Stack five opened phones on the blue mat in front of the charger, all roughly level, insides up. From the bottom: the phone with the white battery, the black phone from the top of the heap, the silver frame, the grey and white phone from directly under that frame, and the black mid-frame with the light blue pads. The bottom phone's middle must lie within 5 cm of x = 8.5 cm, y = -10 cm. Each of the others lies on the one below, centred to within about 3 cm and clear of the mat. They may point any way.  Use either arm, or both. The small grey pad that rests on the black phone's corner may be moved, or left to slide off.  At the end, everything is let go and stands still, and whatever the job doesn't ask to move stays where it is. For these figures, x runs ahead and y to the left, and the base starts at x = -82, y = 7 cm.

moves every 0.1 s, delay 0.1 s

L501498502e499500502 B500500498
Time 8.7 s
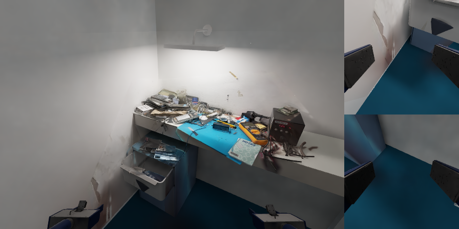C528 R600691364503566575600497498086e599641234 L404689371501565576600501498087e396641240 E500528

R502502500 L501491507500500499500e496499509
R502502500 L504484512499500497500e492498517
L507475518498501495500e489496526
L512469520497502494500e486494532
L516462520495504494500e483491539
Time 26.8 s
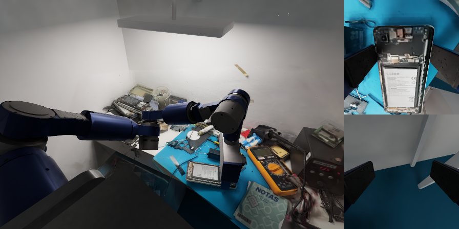C537 R663685267550566556576497435086e578636167 L544627329509600503482505402078e482586351 E541538

L499504499499500500514
L499501499499500500509
L500500500500500500505
hold
hold
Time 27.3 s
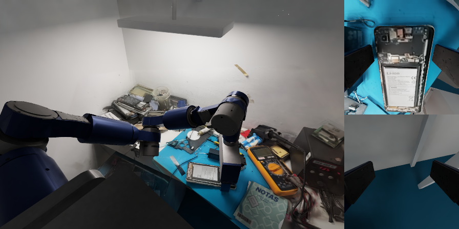C537 R663685267550566556576497435086e578636167 L544628329510599503482504402088e482590349 E541538

hold
L500494500
L500488500
L501478500500500500493
L501469501500500499493e514489493
L501475501e512493492
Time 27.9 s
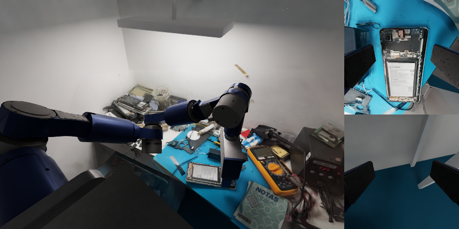C537 R663685267550566556576497435086e578636167 L544621329510599503482504402083e484587349 E541538

L501483500
L501491500
L501497500
hold
hold
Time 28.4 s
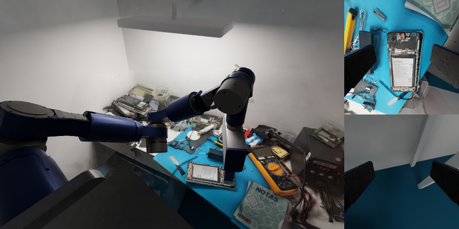C537 R663685267550566556576497435086e578636167 L545614329511599503482505402082e487584347 E541538

hold
L499501502e499501501
L498501508e496503503
L495500516499501499500e492506505
L492501523498502498500e487509508
L488502531498502497500e482511511
L484502538498502497500e478512512
L479502544499502497500e476512512
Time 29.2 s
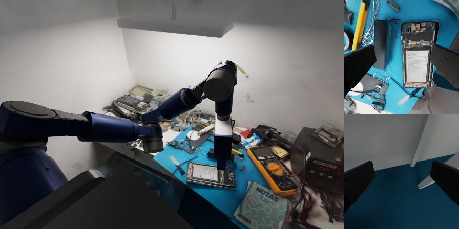C537 R663685267550566556576497435086e578636167 L541615341514599499478502402081e481588351 E541538

L474502549500501496500e472513513
L468502553501501496500e469513513
L461502556503501497500e467512512
L455502557505501497500e464512511
L450500556506501497500e463511510
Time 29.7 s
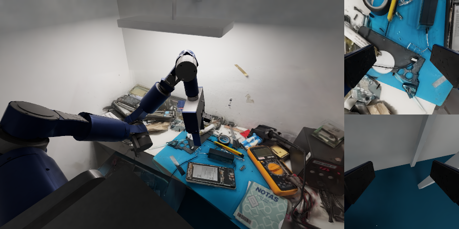C537 R663685267550566556576497435086e578636167 L524615368522598501474506404081e465594357 E541538

L443499555507500498500e462509508
L439497551508500499500e463508507
L437495546508500500500e464506505
L436493541509500501500e465504504
L437491536510500502500e466503503
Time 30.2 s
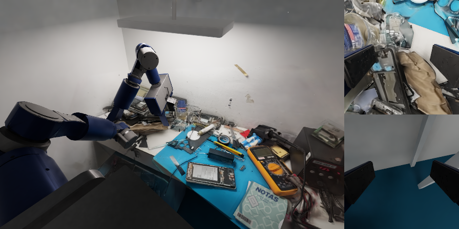C537 R661687266551566555575497434086e576637167 L492615397525596514471521407081e445600362 E541538

L437490531510500503500e468502502
L443489525509500503500e472501500
L448488520509499503500e475499500
L456489514508500503500e479499500
L464491510506500503500e483499500
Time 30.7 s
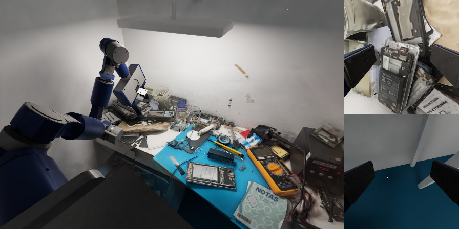C537 R661687266551566555575497434086e576637167 L462609411520593531469536412081e430601363 E541538

L474493507504499503500e489498500
L485496504e494499500
L495499501e498500500
hold
hold
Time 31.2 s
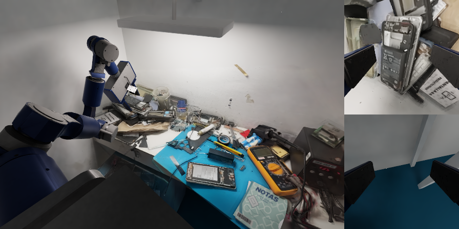C537 R661687266551566555575497434086e576637167 L453606414517592535468539414081e425599364 E541538

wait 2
L499500502498501501500
L498501505497502502500
L496503510493503505500
L495505513489503507500
L494504515487503507500
L495503514488504507500
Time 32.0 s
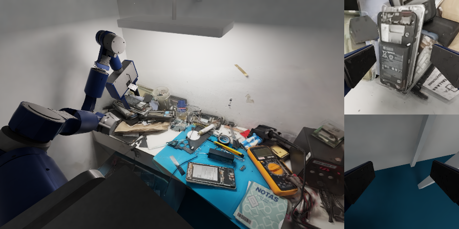C537 R661687266551566555575497434086e576637167 L451609418510597522461524411081e424593367 E541538

L496501511492503505500
L497501509494502504500e497480508
L497502508494502504500
L497501507494502503500
L498501505495501502500
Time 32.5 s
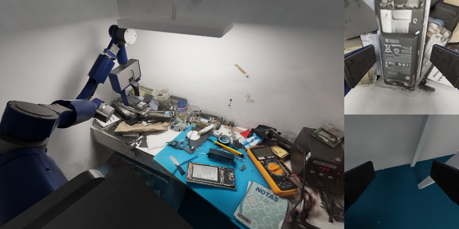C537 R661687266551566555575497434086e576637167 L449610423501600507455507411081e423581372 E541538

L500502504
L500503503499500501500
L499505501
L500503501
L500502501
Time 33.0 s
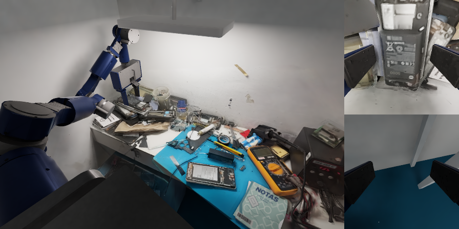C537 R661687266551566555575497434086e576637167 L448611425500600503455502411081e424578374 E541538

L500503500
hold
hold
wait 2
L500501501
L501501502
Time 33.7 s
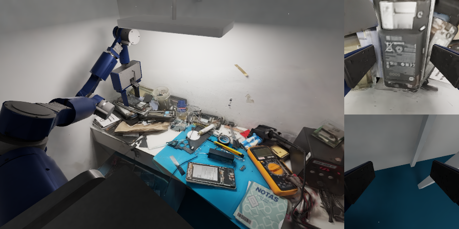C537 R661687266551566555575497434086e576637167 L448612425499600503455502411081e424578373 E541538

L501503501
L500505500
L500504500
L500505500
L500504501
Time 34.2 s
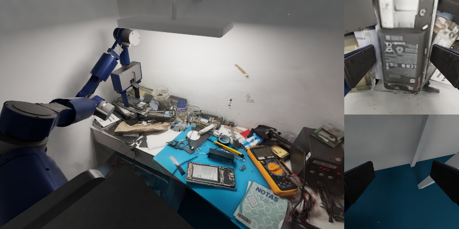C537 R661687266551566555575497434086e576637167 L448614425499600503455502411081e424579373 E541538

L500504501
L500504500
L500502500
hold
hold
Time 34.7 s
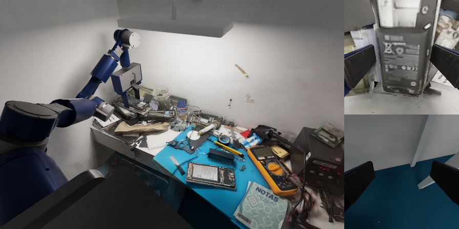C537 R663685267550566556576497435086e578636167 L448614424499600503456502410081e424578371 E541538

hold
L500500500499501500460
L500500500499501500460
L500500500500500500460
L500501500500500500460
L500501500500500500460
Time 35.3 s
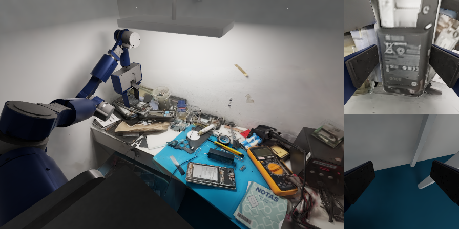C537 R663685267550566556576497435086e578636167 L448614424499600502455502411072e424578371 E541538

L499497497
L497494494
L499493494503499499490
L501494494506498499490
L501494492509496500490
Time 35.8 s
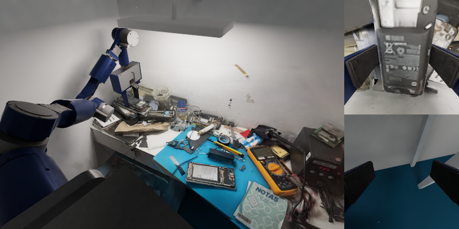C537 R663685267550566556576497435086e578636167 L448611422500600506456505410072e424580370 E541538

L501492490512494500490
L501491489514493500490
L502492488514493500490
L502492489513494499490
L501492490513494499490
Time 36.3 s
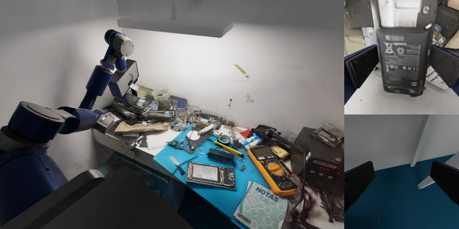C537 R661687266551566555575497434086e576637167 L449607418499596529466527410072e422591368 E541538

L501495493508495500490
L501497496505498500490
L500499498e493500499
Le493498500
hold
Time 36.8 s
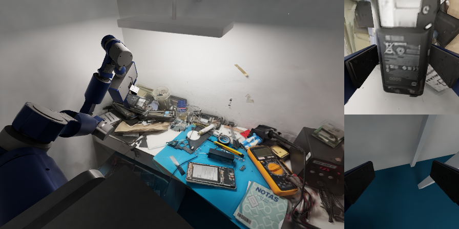C537 R661687266551566555575497434086e576637167 L449606415498592540471537412072e422596366 E541538

hold
hold
L503501500e502499501
L510503498499500499490e505499501
L521505495498500497490e509500502
L531508492497500496490e513500502
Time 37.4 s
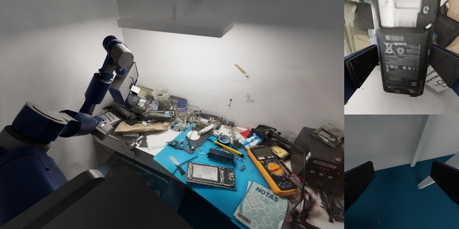C537 R661687266551566555575497434086e576637167 L452606415498592539472537412072e422595366 E541538

L540509488496501496490e517500502
L548510483495501495490e521500502
L554511478494501494490e523500501
L558511473494501494490e526500501
L561510467494501495490e529499500
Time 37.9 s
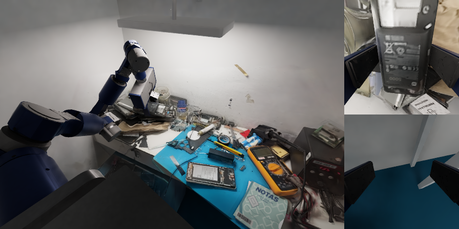C537 R663685267550566556576497435086e578636167 L476610404507595531476532408072e433594365 E541538

L561509461493502495490e531497500
L560507455493501495490e532496499
L558506450493501497490e533494498
L554505446493501498490e534492497
L547504444494500499490e533492495
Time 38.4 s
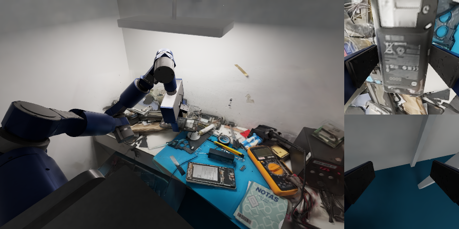C537 R663685267550566556576497435086e578636167 L508615381514597519478521405072e450591365 E541538

L541504444495500500490e532490494
L534503444495500500490e531490493
L528503446496500501490e529490492
L522503449497500502490e527488492
L516503455498500502490e524489492
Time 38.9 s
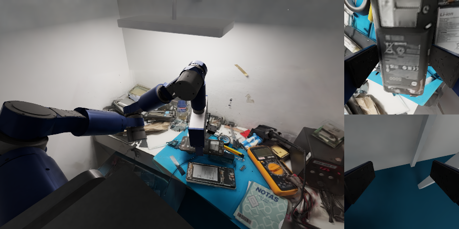C537 R663685267550566556576497435086e578636167 L527617351514599510480513403072e466586361 E541538

L512503460499499502490e522490492
L508503467500499503490e519491493
L505502474e515492494
L503501482500499501490e509495496
L502501490e506497497
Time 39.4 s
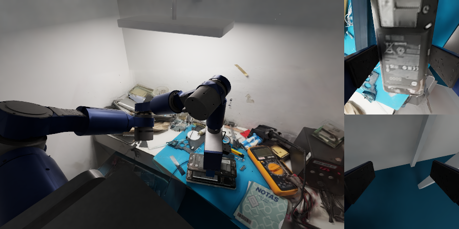C537 R663685267550566556576497435086e578636167 L532618333509599509481510402072e476582358 E541538

L501501496e502499499
hold
hold
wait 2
L499504500
L499509500
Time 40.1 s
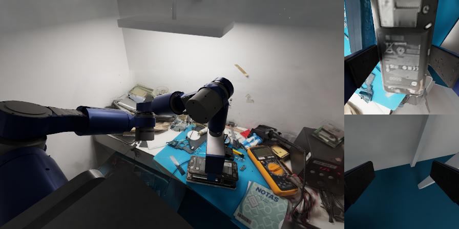C537 R663685267550566556576497435086e578636167 L533618331509599509482510402072e477582357 E541538

L499514500e501523489
L499517500e501529485
L499514498
L499510499
L500506500e502514490
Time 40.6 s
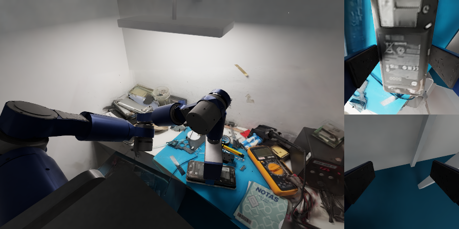C537 R663685267550566556576497435086e578636167 L532625331509599509482510402072e477590353 E541538

L500503500e505515487
L500502499501500500514
L500501500501500500511
L500500500500500500505
hold
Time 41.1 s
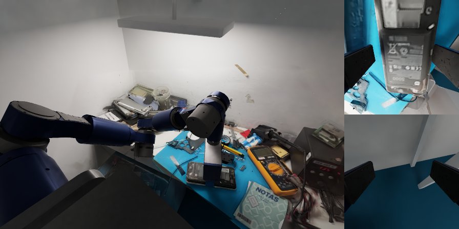C537 R663685267550566556576497435086e578636167 L533626332510599510482512402084e477593351 E541538

hold
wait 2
L500495500
L500490500
L500482500500500500479
L501474501500501500479e514492493
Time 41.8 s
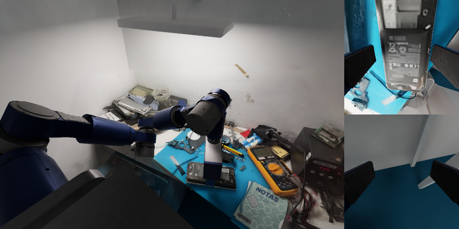C537 R663685267550566556576497435086e578636167 L532623331509599510482511402076e479592350 E541538

L502478501500501500492e513493493
L501486500
L500493500
hold
hold
